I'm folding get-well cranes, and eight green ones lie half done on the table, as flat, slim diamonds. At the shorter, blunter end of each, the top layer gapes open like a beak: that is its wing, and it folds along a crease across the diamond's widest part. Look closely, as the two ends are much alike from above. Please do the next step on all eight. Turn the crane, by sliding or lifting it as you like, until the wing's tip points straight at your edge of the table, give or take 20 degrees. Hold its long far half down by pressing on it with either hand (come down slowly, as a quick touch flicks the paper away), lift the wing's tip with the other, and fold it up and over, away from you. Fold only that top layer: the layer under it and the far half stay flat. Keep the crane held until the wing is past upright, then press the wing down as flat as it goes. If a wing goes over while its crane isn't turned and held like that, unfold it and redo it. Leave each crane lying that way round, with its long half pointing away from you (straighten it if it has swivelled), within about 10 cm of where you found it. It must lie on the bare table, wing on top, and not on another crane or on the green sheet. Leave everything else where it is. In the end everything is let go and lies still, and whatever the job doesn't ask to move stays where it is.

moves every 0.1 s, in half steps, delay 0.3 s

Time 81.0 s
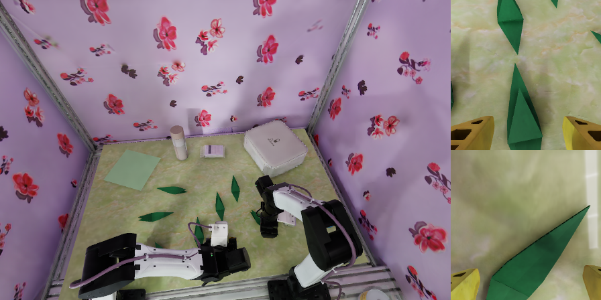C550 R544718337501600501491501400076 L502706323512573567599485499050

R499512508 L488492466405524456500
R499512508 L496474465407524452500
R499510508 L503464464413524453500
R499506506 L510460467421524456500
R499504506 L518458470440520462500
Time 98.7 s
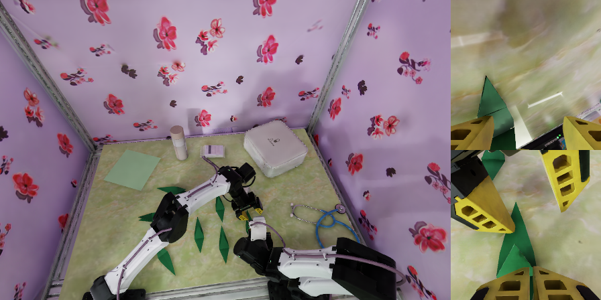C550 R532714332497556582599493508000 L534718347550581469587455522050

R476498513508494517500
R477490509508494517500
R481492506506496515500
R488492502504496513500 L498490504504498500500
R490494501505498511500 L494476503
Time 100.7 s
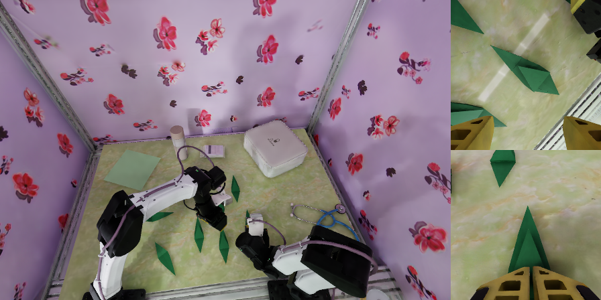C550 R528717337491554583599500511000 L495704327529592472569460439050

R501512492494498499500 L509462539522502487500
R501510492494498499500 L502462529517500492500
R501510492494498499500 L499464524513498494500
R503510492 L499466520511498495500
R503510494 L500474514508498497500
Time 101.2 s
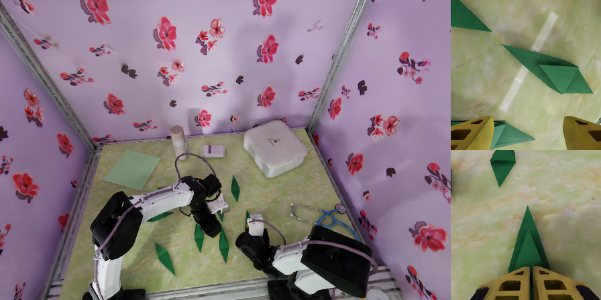C550 R528717337491554583599500511000 L492711328529593478558464427050

R503510494 L501484508
R503510494 L503492504
R503508494 L504494502
R503508494 L506494503
R501506494 L506494503
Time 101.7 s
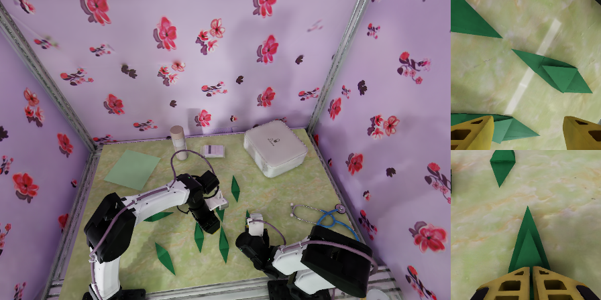C550 R528717337491554583599500511000 L492707330531593483558467425050

R501506494 L504496502
R501506494
R501506494
R501506494
R494490499501498506500 L483484488504514500508
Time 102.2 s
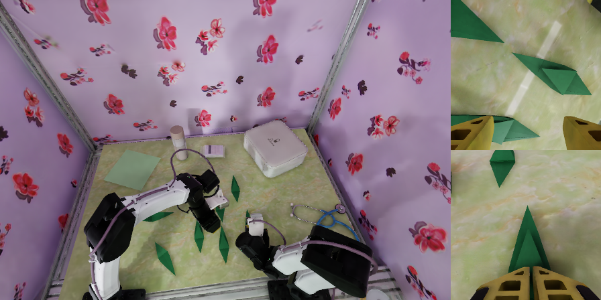C550 R528717337491555583599500511000 L492706331532593484558467425050

R487472504506498513500 L469466478512528501508
R485448506506498515500 L427464455528566503505
R487424508510500515500 L392474432539596509500
R478426497511504511500 L360506412542620519500
R468442486511506505500 L352530409541632525500
R442462446508508499500 L352544413539640529500
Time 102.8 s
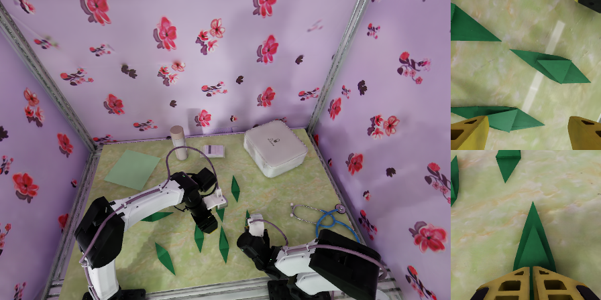C550 R528716335486556581599504514000 L488700329532594489544475414058

R430464419509512495500 L355546415536644531500
R422458401512516498500 L367546421530638532500
R428452402516524502500 L378548428524630533500
R438456403518526502500 L404554444514602530500
R442456404520524501500 L425558456507576527500
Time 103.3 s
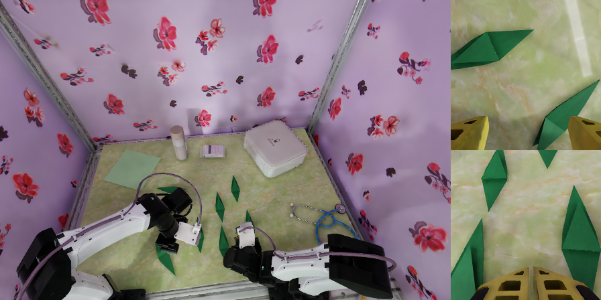C550 R515712322480561576597503523000 L461701313517599499472503404058

R444456414520520502500 L453546472499548520500
R447456423520514502500 L472532482498530514500
R464460451518510502500 L485522490499518508500
R476464469516506500500 L487520488497510508500
R491468491516502500500 L488520486497508508500
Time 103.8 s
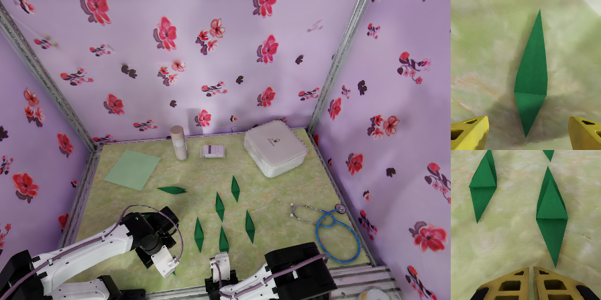C550 R497711297487563576599501516000 L446708304505600503428506431058

R494472499514500500500 L486520486495506507500
R494474503514496500500 L487518488495504505500
R488476502514494502500 L491512493
R486476502514494502500 L494508497
R484476502514494502500 L498504498
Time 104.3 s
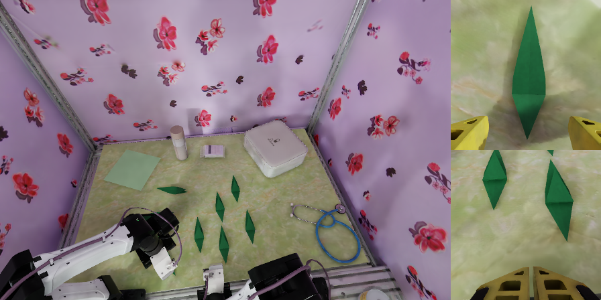C550 R494710291492562578599500510000 L445709304504600503424505435058

R485478504512494501500
R487480506512494503500
R493484507510496501500
R493488505506496501500
R496494503
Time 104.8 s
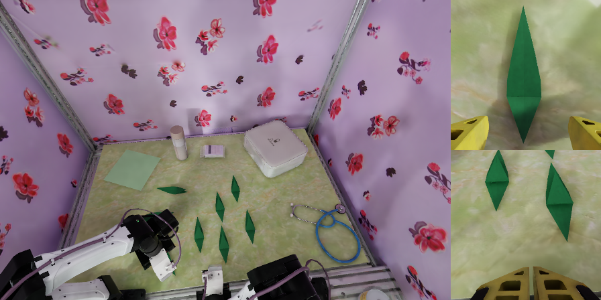C550 R493708290491560579599500511000 L445710303503600502424504436058

hold
hold
hold
hold
hold
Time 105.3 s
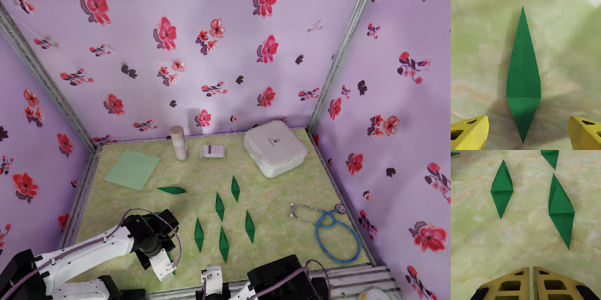C550 R492707291490557582599500512000 L445710303503600502424503436058

L506524501
L512548501
L514558502
L519552506
L521536513507500495500
L518528514507500493500
L515520512507500495500
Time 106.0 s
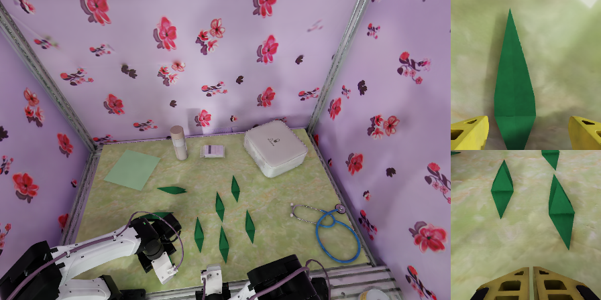C550 R492706291490557582599499513000 L444717302500600499423499436058

L511516509504498497500
L509510507
L507508505
L507508505
L507508505
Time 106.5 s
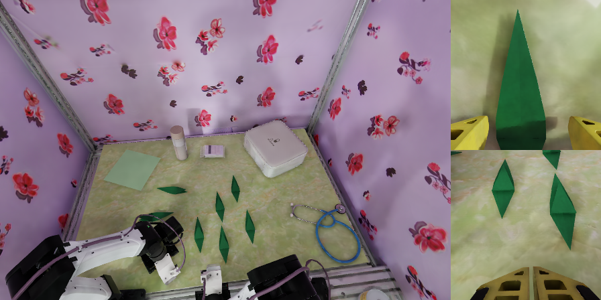C550 R492707291489557581599500513000 L445722302501600500424501436058

L507508505
L507508505
L507508505
L507508505
L507508505
L507510505502500498495
L507506505502500498495
L507502505504500497494
L507502505504500497494
L507502505502500496494
L507504505502500496494
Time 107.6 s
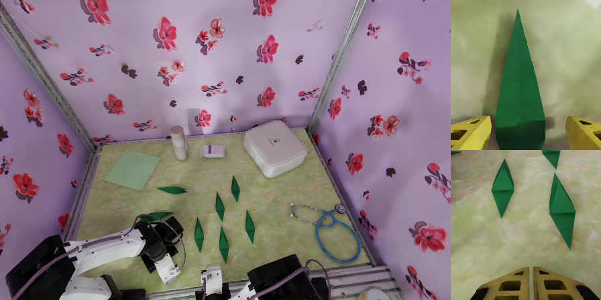C550 R492707291489557581599500513000 L445722302501600500424501435054

L507504505502500496494
L507502505502500496494
L500500500500500500494
L500500500500500500494
L502498502500500500494
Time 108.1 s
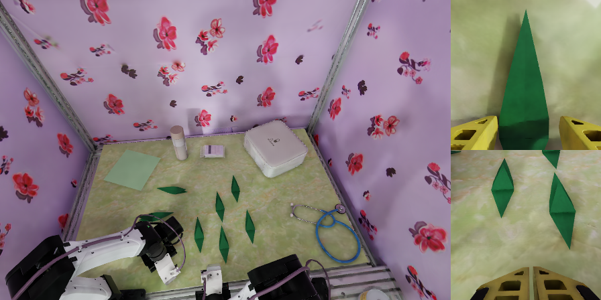C550 R492707291489557581599500513000 L445722302501600500424501435043

L502498502500500500494
L502498502500500498494
L502498502500500498495
L502498502500500498495
L504498500500500498507
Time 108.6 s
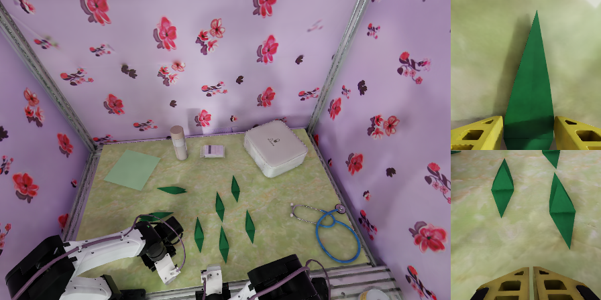C550 R492707291489557581599500513000 L445722302501600500424501435036

hold
hold
hold
hold
hold
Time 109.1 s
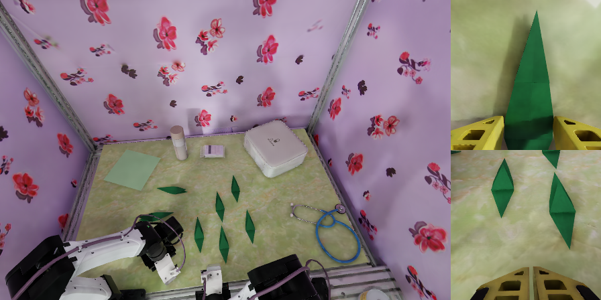C550 R492707291489557581599500513000 L445722302501600500424501435035

hold
L502482500
L502466500
L504466502500486500500
L503468504500470500500
L503476508500426500500
L501482508500388500500
L504482513500358498500
L504484517500338498500
L503484521498328498500
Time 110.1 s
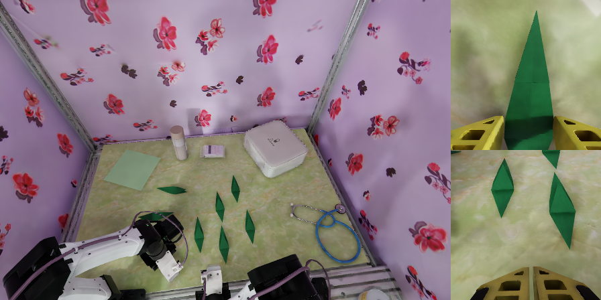C550 R492707291489557581599500513000 L446720303501600501437502423035

L503488521498324498500
L503488521496322498500
L506490519496322498500
L507488521498320498500
L507488521499320496500
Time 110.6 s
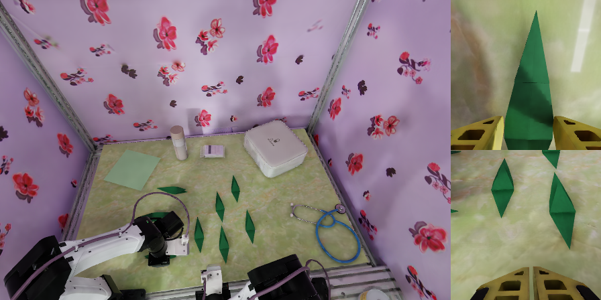C550 R492707291489557581599500513000 L449718307501600504525503403035

L505488521499332496500
L503490521499342496500
L506504519498378498500
L506516517498406498500
L506518515500442498500
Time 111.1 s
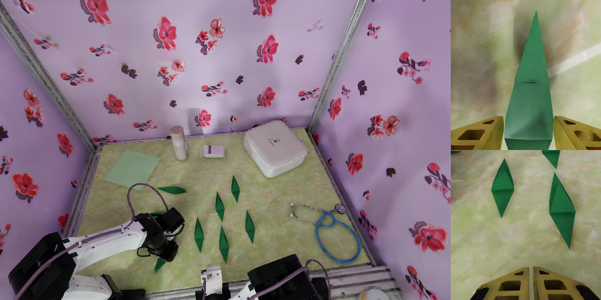C550 R492707291489557581599500513000 L450718311500600504596501471035

L508514517502464498500
R482500498500498500500 L504508513504480499523
R464500497500496500500 L501506508502488500523
R418500496500490500500 L499482508502492500514
R374502492500484502500 L499462508500494500500
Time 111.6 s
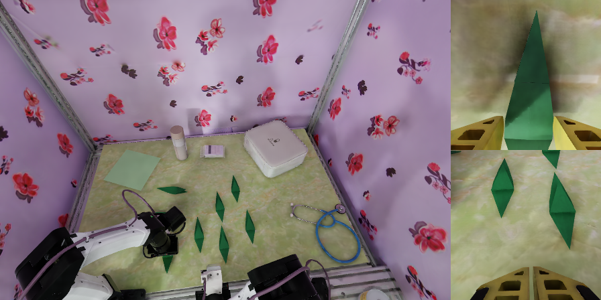C550 R492707291489557581599500513000 L450720314499600503599501516040

R349512495502480500500 L502456512493496489495
R345518497504478499500 L508454519487498476495
R355520498506478497500 L513456526475504457494
R363520499508478497500 L519460527467512439500
R395516503508482497500 L529464528463520427500
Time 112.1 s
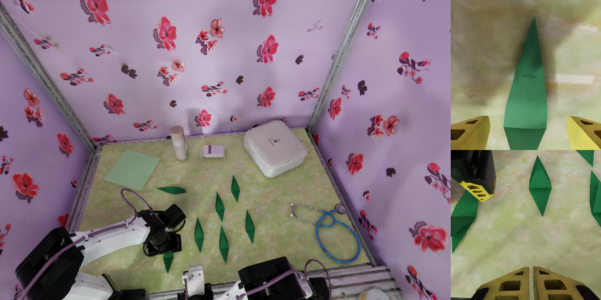C550 R476706289484560578598502519000 L450718315501600501598499521055

R421516504510486499500 L538474521459524422500
R451512506510492499500 L537480507466526433500
R465510506508494501500 L536478501475522444500
R475508507508498501500 L529476494487516462500
R477508509508498503500 L521476493493512477500
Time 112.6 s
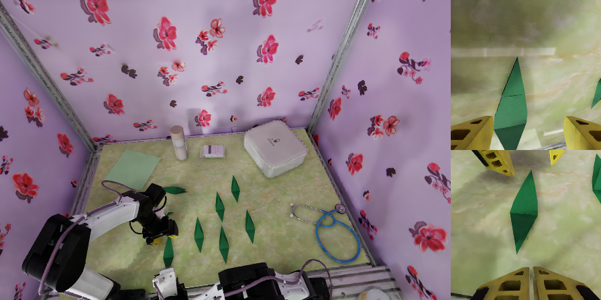C550 R457709288477560576596500529000 L451715323535592482592470526051

R479508509508500503500 L513480494496508485500
R479508507508500503500 L509484495495504491500
R483508508506500503500 L506486499495502493500
R489504505 L504486499495502495500
R494500503 L504490499495502495500
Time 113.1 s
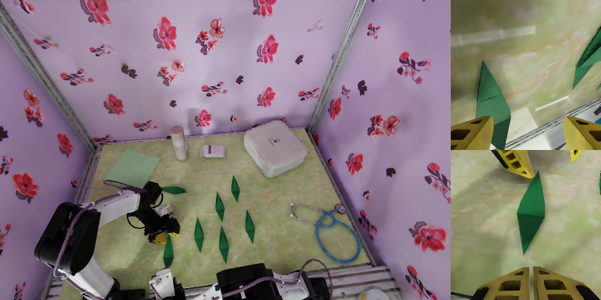C550 R455709288476559577595499531000 L455713322549583473587456521051

R496498500 L500494496
L499500496
hold
hold
hold
